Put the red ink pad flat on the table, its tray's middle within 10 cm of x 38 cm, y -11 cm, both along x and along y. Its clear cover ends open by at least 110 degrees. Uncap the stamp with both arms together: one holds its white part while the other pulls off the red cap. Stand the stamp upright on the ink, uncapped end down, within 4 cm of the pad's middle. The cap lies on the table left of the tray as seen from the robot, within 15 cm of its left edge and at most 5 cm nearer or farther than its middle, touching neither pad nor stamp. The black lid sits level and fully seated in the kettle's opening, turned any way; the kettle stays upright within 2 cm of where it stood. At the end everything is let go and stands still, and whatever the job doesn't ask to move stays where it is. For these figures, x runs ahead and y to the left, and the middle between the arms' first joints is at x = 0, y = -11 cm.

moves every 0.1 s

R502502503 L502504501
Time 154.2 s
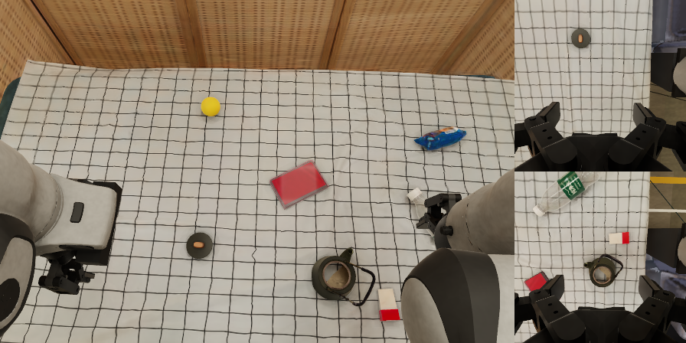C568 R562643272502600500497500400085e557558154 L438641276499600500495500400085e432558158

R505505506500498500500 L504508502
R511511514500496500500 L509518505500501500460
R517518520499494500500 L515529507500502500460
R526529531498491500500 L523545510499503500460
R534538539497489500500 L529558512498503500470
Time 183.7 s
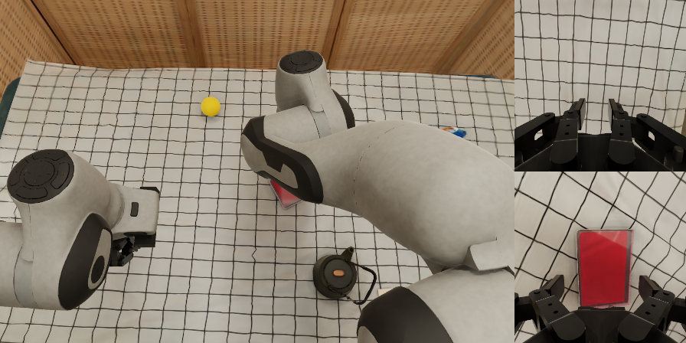C568 R522704331509598483545481413085e544574248 L440679287500600500502500400028e433549190

L500503502
L500502503
R500501498 L500501503
R500501498 L500499504
R500501498 L500498504
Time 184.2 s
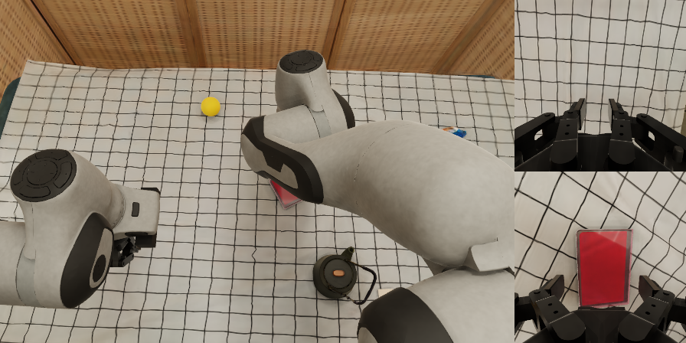C568 R523704331509598483545481413085e544574247 L440680287500600499502499400028e433549191

L500499504
L500499502
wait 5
R499503500
R499506500
R498512499
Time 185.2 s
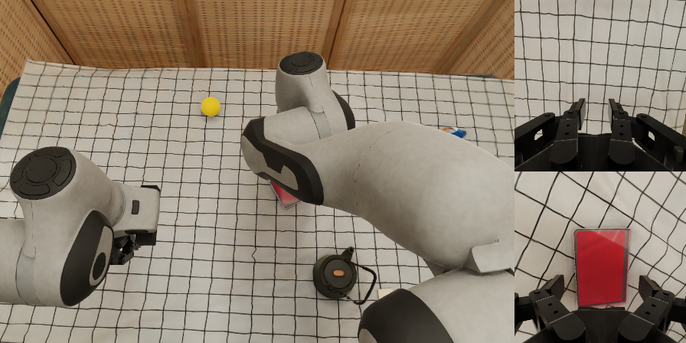C568 R523704330509598483545480413085e544573247 L440679288500600500502500400028e433549191

R498517499500499500500
R497517500
R497519502
R497520504
R498521505
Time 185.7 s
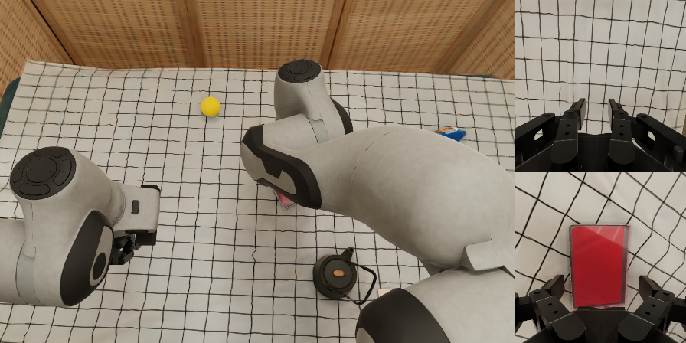C568 R522707328509598482545480413085e544574247 L440679288500600500502500400028e433549191

R498521506
R499521506
R499521506
R499519507
R499517507
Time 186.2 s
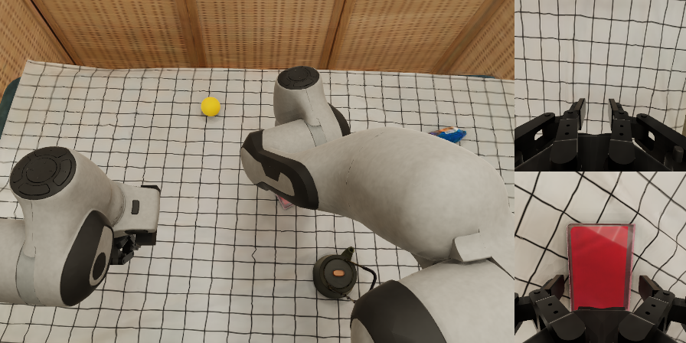C568 R522711328509598482545480413085e543576249 L440679288500600500502500400028e433549191

R499514507
R499512508
R499511508
R499510508
R499509507
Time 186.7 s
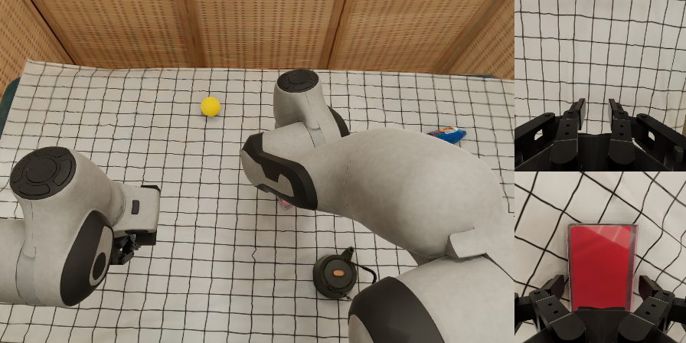C568 R522713328509598483546480413085e543577250 L440679288500600500502500400028e433549191

R499507507
R499504507
R499501505
R500499503
R500498500
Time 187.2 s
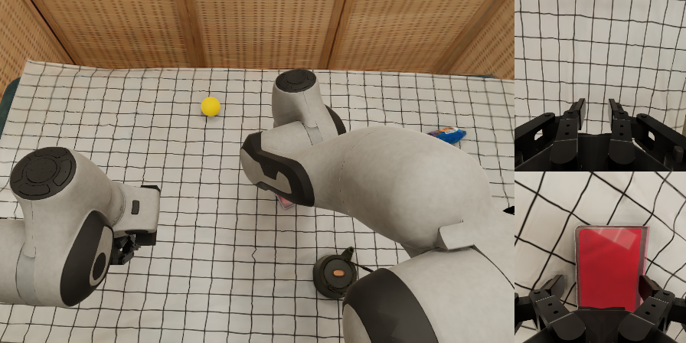C568 R522715330509598483546481413085e542579252 L440679288500600500502500400028e433549191

R501498498
R501498498
R501498497
R501498497
R501498497
R501498497
R501498498
R501498498
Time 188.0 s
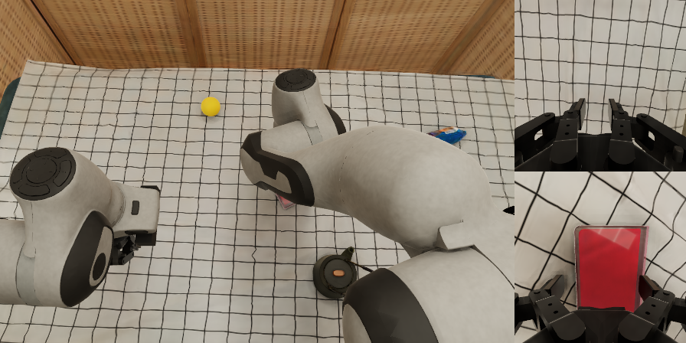C568 R522715330509598483545480413085e542579252 L440680287500600500502500400028e433549191

R500498499
R500498499
R501498498
R501498497
R503498495501499501500
R504498492
R505498489
R506498486502499502500
R505498486504499503500
R505498486505499503500
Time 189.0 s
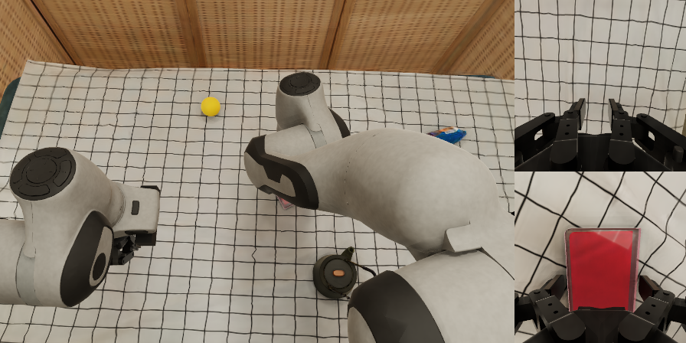C568 R524715328509598483545481413085e543577251 L440680287500600500502500400028e433549191

R504499486505499503500
R504499487505498503500
R503500488505498504500
R503500488505498504500
R504500488505498504500
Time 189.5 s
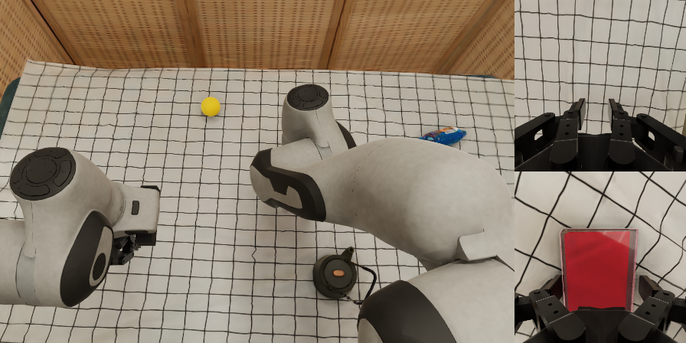C568 R525716325507599488545486412085e544575249 L440680287500600500502500400028e433549191

R504500487505498504500
R504500487505498504500
R504500487505498504500
R504500488505498504500
R504499488505498504500
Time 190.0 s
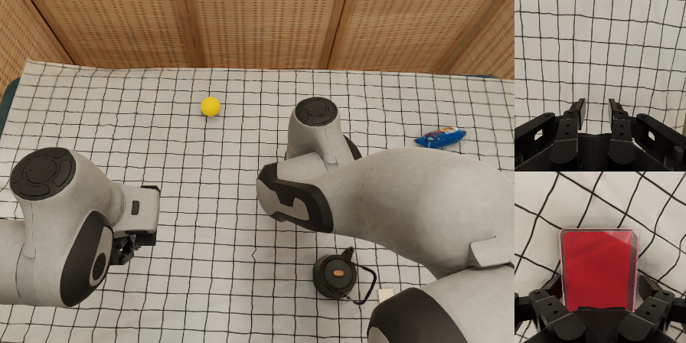C568 R526717323504600493545492411085e546573247 L440680287500600500502500400028e433549191

R504499488505498504500
R504499488505498504500
R503499489505498504500
R503499490504498504500
R502498492503498503500
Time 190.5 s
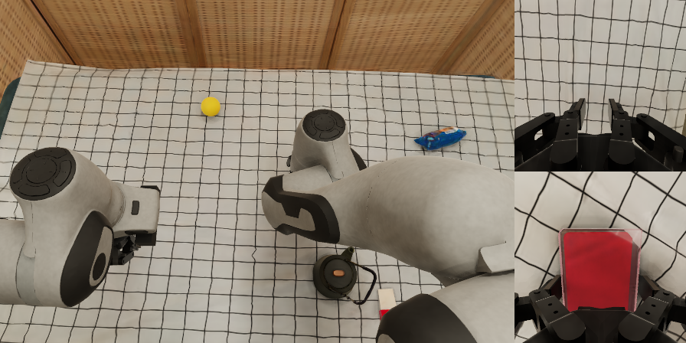C568 R527717321502600498546497411085e547571245 L440680287500600500502500400028e433549191

R502498493503498503500
R501498494502498502500
R501498495502498502500
R501497495502498502500
R501497496502498502500
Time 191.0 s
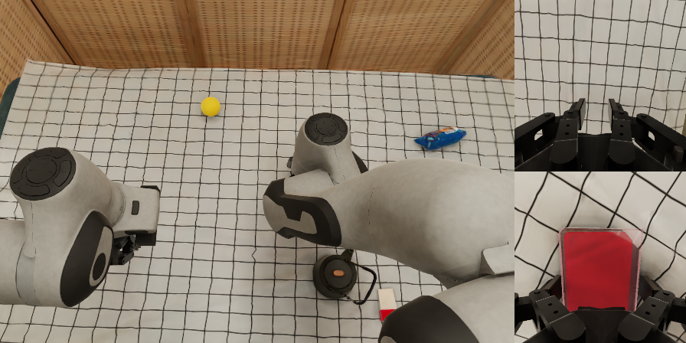C568 R527718321502600499546498411085e547571245 L440680287500600500502500400028e433549191

R501497496501499502487
R501497496500500502487
R500498498500500501488
R499500499500500501492
R498501501500501500492
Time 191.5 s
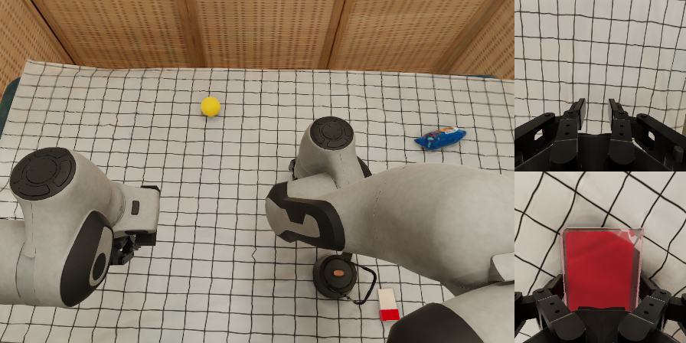C568 R528717319500600500547500412080e548570244 L440680287500600500502500400028e433549191

R498501502500501500492
R499501503
R499501503
R499501503
R499501503
R499501503
R499501503
R499501503
R499501502
R499501502
hold
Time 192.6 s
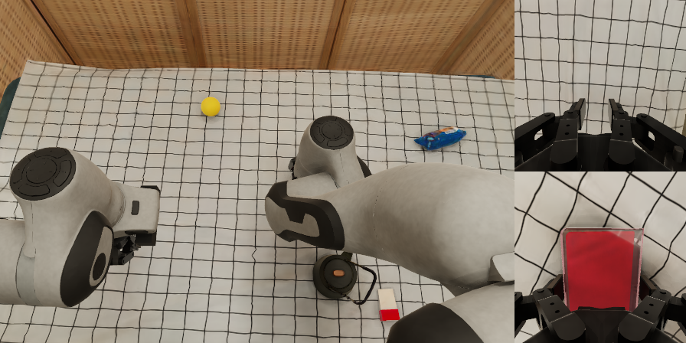C568 R527716320500600500547500412080e548570244 L440680287500600500502500400028e433549191

hold
R500502500
R500502499
R501502500
R501502500
R501502500
R501502500
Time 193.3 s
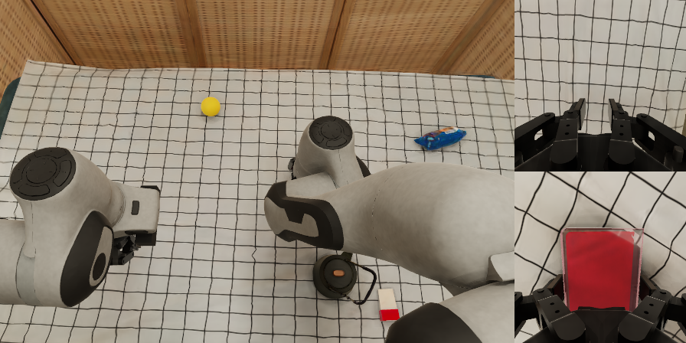C568 R527717320500600500547500411080e547570244 L440680287500600500502500400028e433549191

hold
hold
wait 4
R500498500 L502501500500497499500
R500496500 L504502499499495497500
R498490498500501500490 L509505498498488494472
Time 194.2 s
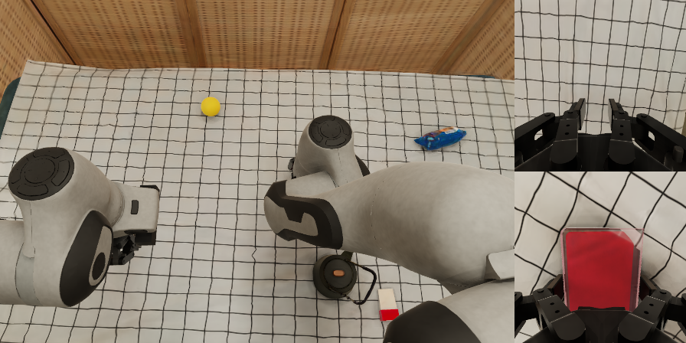C568 R527717320500600500546500411080e547570244 L440680287502600500504500400027e433549191

R495485496500503500490 L514507497497483491472
R486479489500508500490 L520512495494475488473
R479473482501513500490 L524516493491469485488
R467469472501519500490 L529521492487463483500
R460467462501523501490 L531524492483459482500
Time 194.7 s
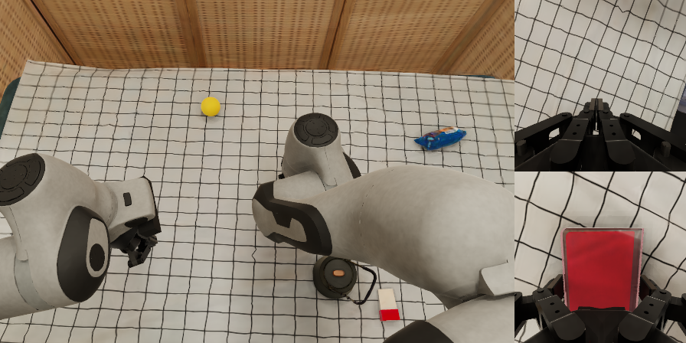C568 R519713318501600500533500406080e544568241 L448681285522598498535490407001e432549193

R452473450500528501490 L532527492478457482500
R448479443500531501490 L533529493475457482499
R450488443500532500490 L532529495472459482499
R454496446500531500490 L531529498470460482499
R464503455501527501490 L528528502470465484499
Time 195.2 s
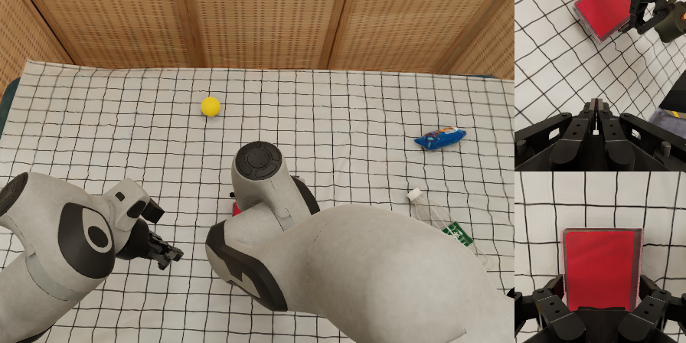C568 R497710301501600499495499400080e536564232 L460689280549586491568455442001e433550203

R472507464501523501490 L525527504470469486499
R484509476502517502490 L520525506474475489499
R492512484502513502490 L516523507477480491499
R499513491502508502490 L511518507483486494499
R502514495501504501490 L508514507487490496499
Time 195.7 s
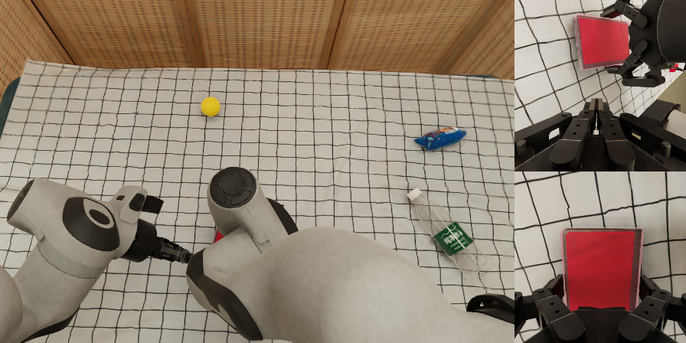C568 R490713294501600499477499403080e532565230 L466695279563576486572436474001e434552216

R504512497 L505509508491494497499
R503510498 L504506507493496498499
R501507499 L503505507494497498499
R500505499 L503505507495497499499
R499503499 L502506506496498499499
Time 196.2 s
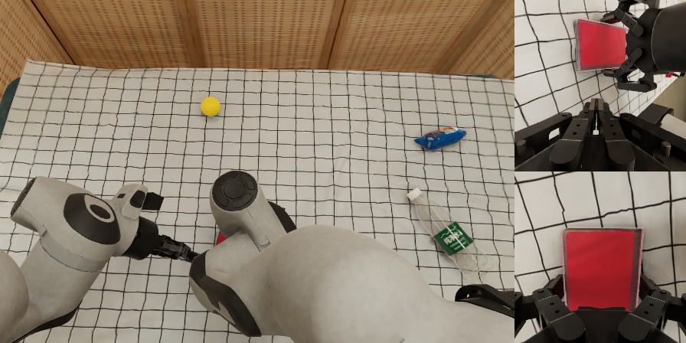C568 R491716293502600498476499403080e531566232 L466696280565575485572434480001e435553220

R499502500 L501506504497499499499
L501505502
L501502501
hold
R501501498 L501497499
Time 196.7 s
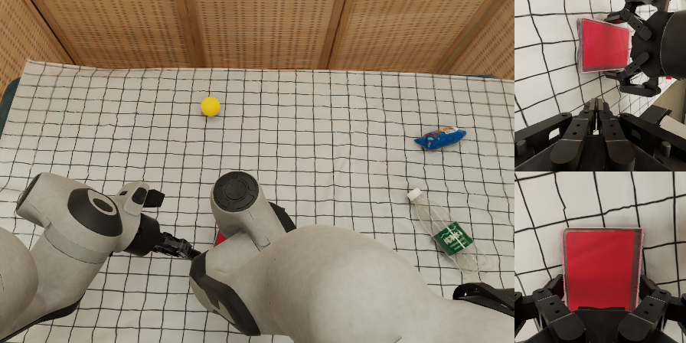C568 R490716294501600499476499403080e531566232 L467698281565574483572432483001e435555224

R501501497 L501496499
R501500496 L500497499
R501500497 L500497499
R501499498 L500497499
R500498499 L500497499
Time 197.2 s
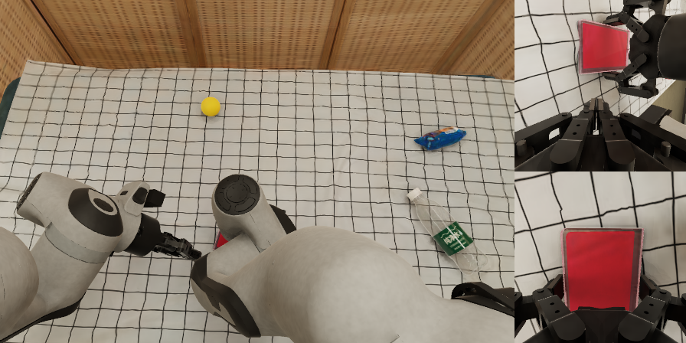C568 R491717293500600500475500403080e530566232 L467698281565574483572432483001e435555223

R500498500 L500497499
R500498500 L500497499
R500498500 L500497498
R500498500 L500497498
R500498500 L500498497
R500498500 L500500496
R500498500 L499501496
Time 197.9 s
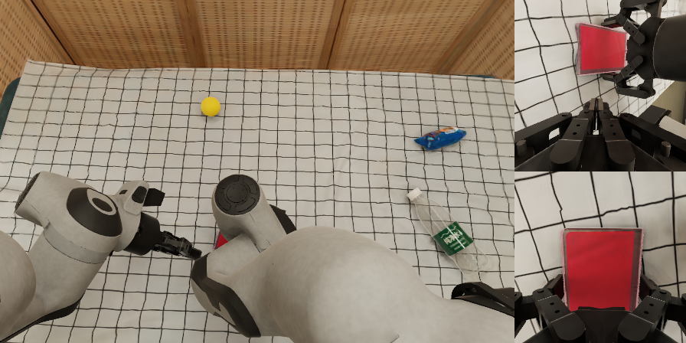C568 R491717293500600500475500403080e530566232 L467697281566574483572432482001e435554223

R500498500 L499501497
R500498500
R500498500
R500498500
R501498500
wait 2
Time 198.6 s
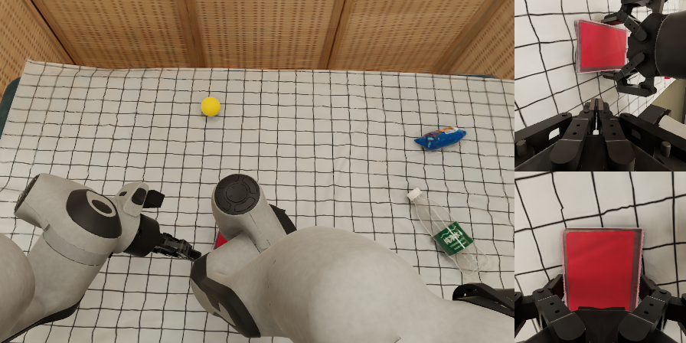C568 R490716293500600500476500403080e531566232 L467697281566574483572432482001e435554222

hold
R502500499
R502500498
R501500499
R501501499
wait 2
R500501500500500500514
R500502500500500500505
R500499500500500500505 L504504500
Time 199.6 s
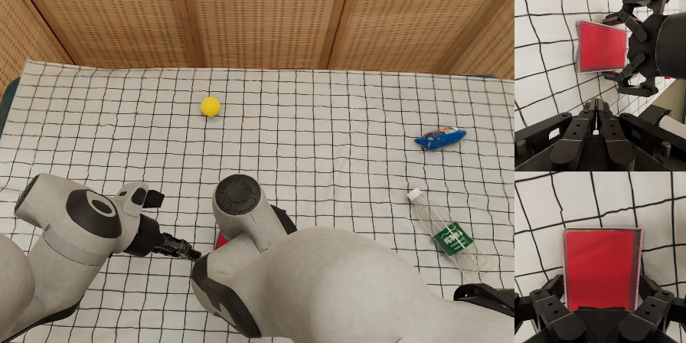C568 R491717293500600500476500403084e531566232 L467697281566574483572432482001e435554222

R500496500 L507507499
R500489500 L518516497
R500483499500498500500 L528525495
R501477501501490500500 L532532493
R501473503502483501500 L533537492
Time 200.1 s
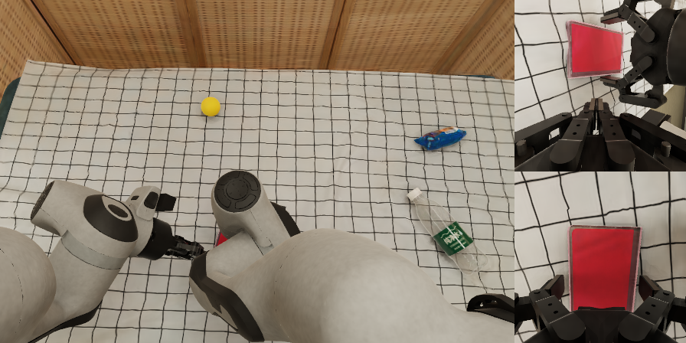C568 R490712294499600500481500402085e533564230 L474700280566574485572432483001e437555224

R503474508504470501500 L523533494
R505477512506461500500 L514526497
R507483517507454499460 L507518502
R507489520508450498460 L504513506
R505494524509448497460 L504510507
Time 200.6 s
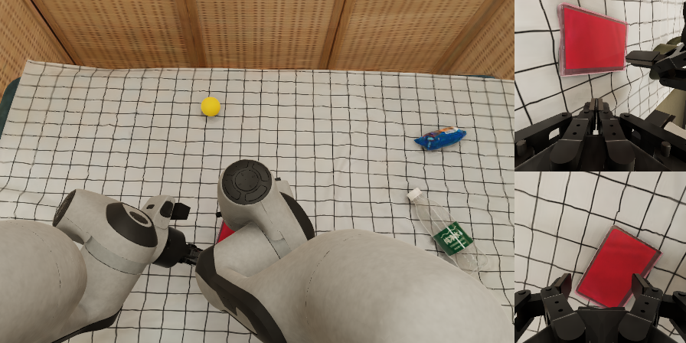C568 R491704298496600505526506403069e538560227 L478705277565574484572433483001e440557228

R504498526510448497460 L504510507
R502502527511447496460 L505512506
R500506529511447496460 L507514505
R499512526510450495470 L509517504
R497519524510453495485 L511519502
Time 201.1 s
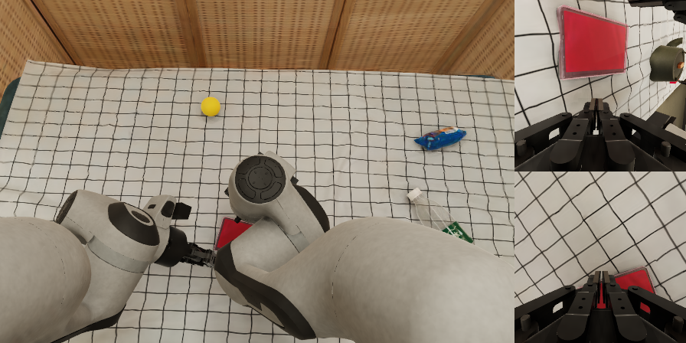C568 R494701306495599515580513442004e542560229 L478706278566574484572432483001e440557229

R495526519508462496500 L513521501
R493531515506470497500 L514521501
R492532510503482498500 L513520501
R491531508502490499500 L511518502
R492527509501495500499 L508515503
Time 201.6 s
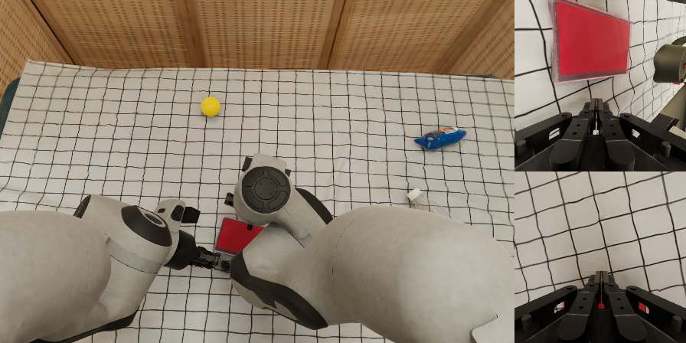C568 R495707308493598519596512474001e542563234 L482710277566574484572432483001e442559233

R492524510501496500499 L506513503
R492520511501497500499 L505510504
R492517511 L504509504
R493515511 L504508504
R493514510 L504508503
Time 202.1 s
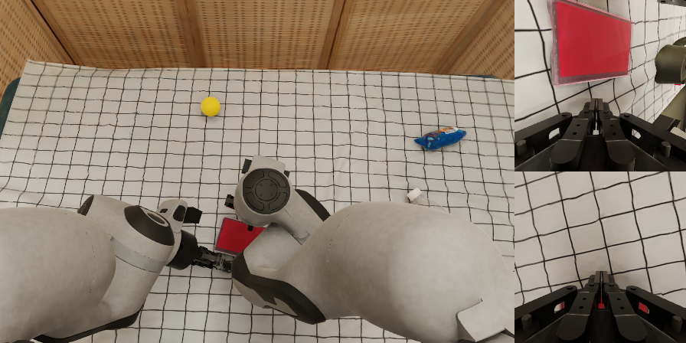C568 R495710309492598518596512475001e541565236 L483711277566574484572432483001e443560234

R493513510 L503508502
R493513510 L502507502
R493513508 L501504501
R495511505
R496508502
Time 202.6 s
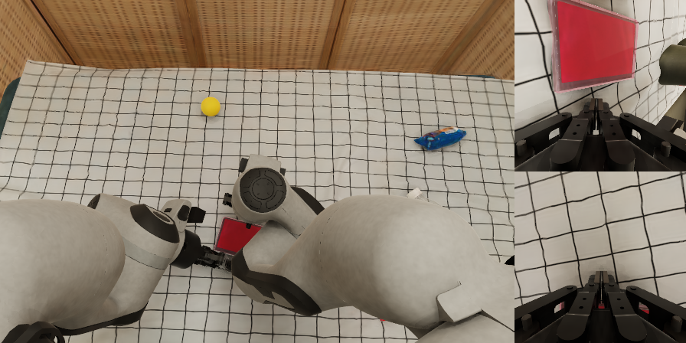C568 R493713311492598519597512479001e539568239 L484714278565574483572433482001e444562237

R498503500 L499497500
L499497500
R501495499 L499497500
R502495499 L499497500
R502495498 L499497500
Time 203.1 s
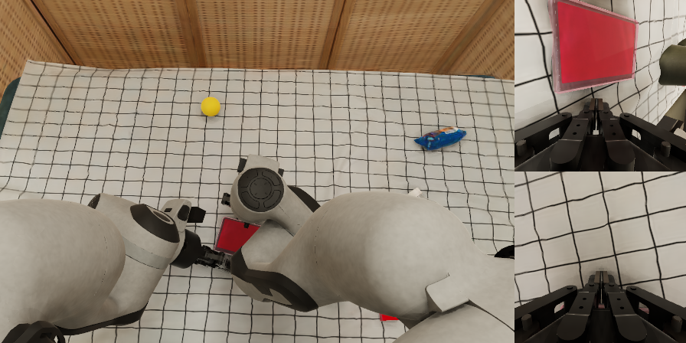C568 R493714311492598519597512477001e539569240 L484714278565574483572433482001e444562237

R502495498 L499497500
R502495498 L499497500
R502495498 L499497500
R502496498 L499497499
R503497497 L500497499
R503499496 L500497499
R503500495 L500498499
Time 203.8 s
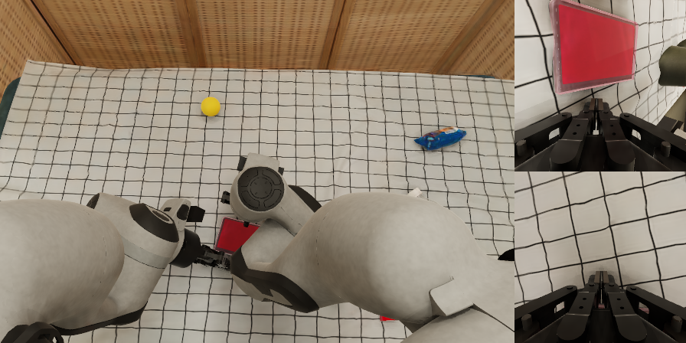C568 R492713312492598520597513477001e539568240 L483713278565574483572433482001e444562236

R503500496 L500498498
R502500497 L500499497
R502500499 L500500497
L500500497
L500500497
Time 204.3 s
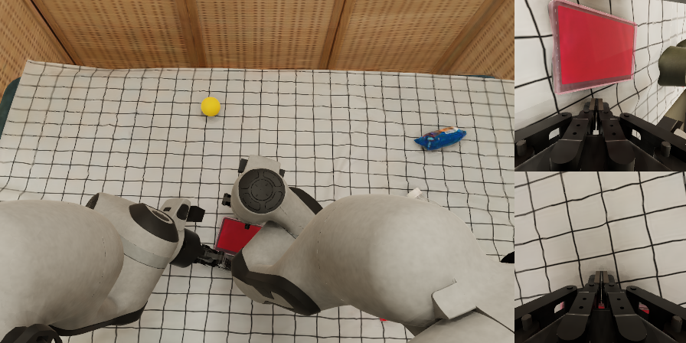C568 R493713311492598519597512477001e539568239 L483713278565574484572433482001e444562236

L500500498
L500499498
hold
hold
hold
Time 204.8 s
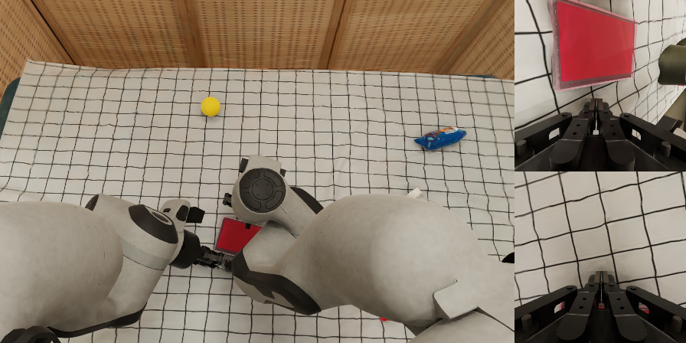C568 R493713311492598519597512477001e539568239 L483713277565574483572433482001e443561236

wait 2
R498500499
R498501498
R497501495
R496502492
R495502487
R494502484
R493501482
R494500483
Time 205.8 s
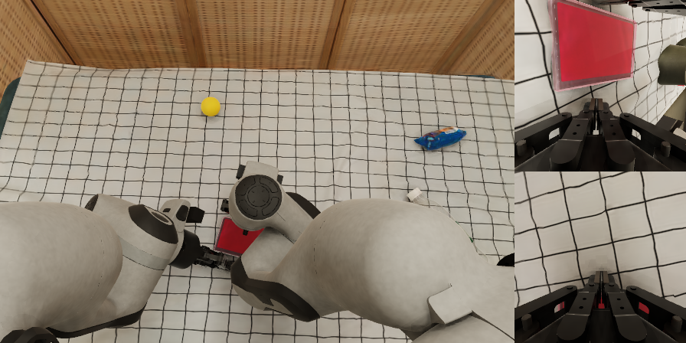C568 R492714307493598518597511477001e538568238 L483713278565574483572433482001e443561236

R495499484
R495498486
R496498488
R496499489
R496499489
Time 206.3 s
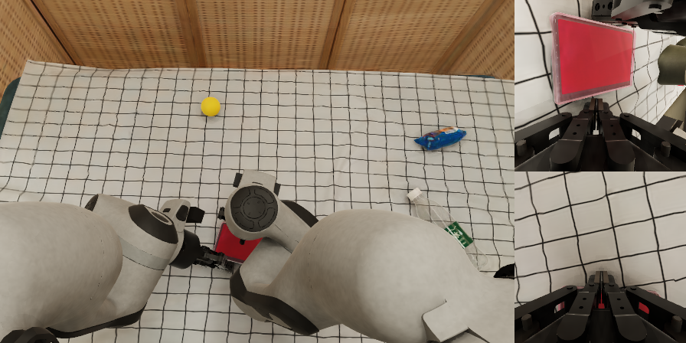C568 R491714303493598518597511477001e537566236 L483713277565574483572433482001e443561236

R496500489
R496500490
R496500490
R496500491
R496500492 L500500503
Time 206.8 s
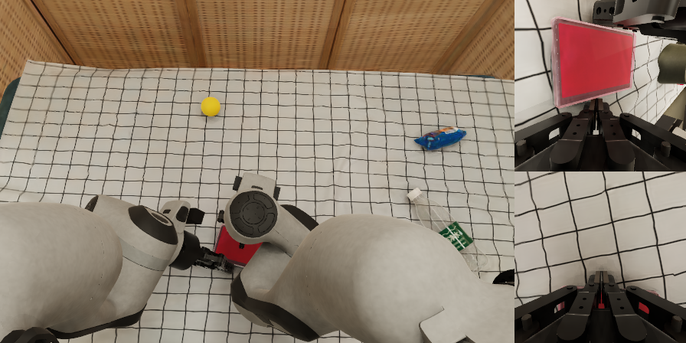C568 R491713301493598519597511477001e537566235 L483713277565574483572432483001e443561236

R496500492 L500500503
R496501492 L500500503
R496501492 L500500503
R496501492 L500500503
R496501492 L500500503
R496501492 L500500503
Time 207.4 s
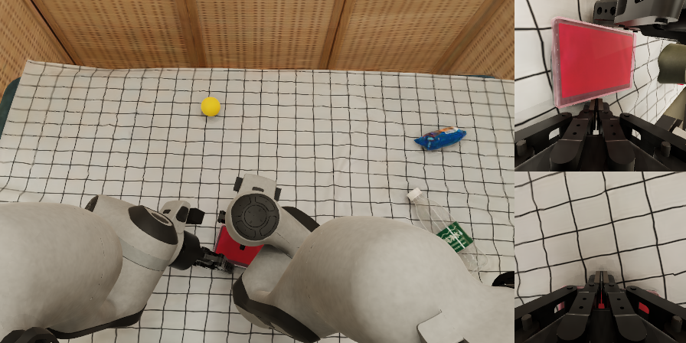C568 R491713301493598520597512477001e536566235 L483713277565574483572432483001e443561236

R496501492 L500500503
R496501493 L500500503
R496502493 L500500503
R496502493 L500500503
R496502493 L500500504
R496502493 L500500504
R496502493 L500500504
R496500493 L500500504
R496499493 L500500504
R496494492 L500500504
R496489492 L500500504
R496483491498501500499 L500500504
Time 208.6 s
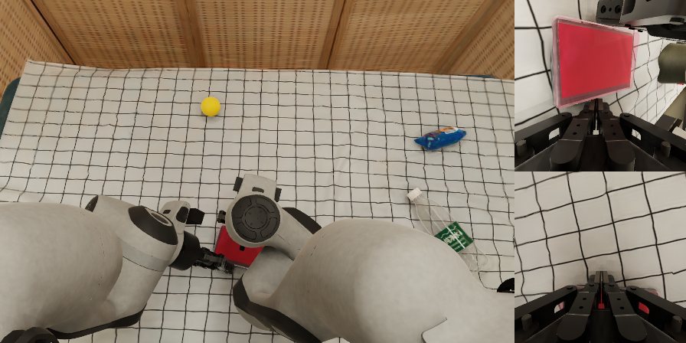C568 R491711301492597521597513477001e537564233 L483713277565574483572432483001e443561236

R496479491497501500499 L500500504
R496477489495501501499 L500500504
R496476488494500501499 L500500504
R497478487492498501499 L500500504
R498479486492498501499 L500500504
